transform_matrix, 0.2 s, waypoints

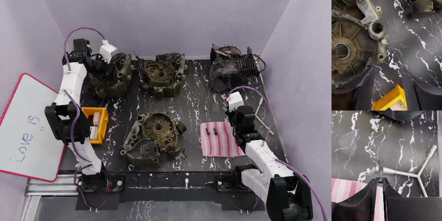R 304 -312 106, 89 -7 -45, 13 -91 39, 10. L 453 288 200, 52 -42 -74, -63 -77 0, 40. Camera -183 18 949, 51 0 -86, 0 -100 0
right matrix: 0.442 0.128 0.888 0.304 0.403 -0.913 -0.069 -0.312 0.801 0.389 -0.455 0.106; gripper: 0.010
left matrix: 0.573 -0.634 0.519 0.453 -0.472 -0.773 -0.424 0.288 0.670 -0.002 -0.742 0.200; gripper: 0.040

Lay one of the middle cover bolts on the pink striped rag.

right matrix: 0.575 0.153 0.804 0.261 0.277 -0.961 -0.016 -0.288 0.770 0.232 -0.595 0.088; gripper: 0.000
left matrix: 0.572 -0.636 0.518 0.453 -0.473 -0.772 -0.425 0.287 0.670 -0.002 -0.742 0.200
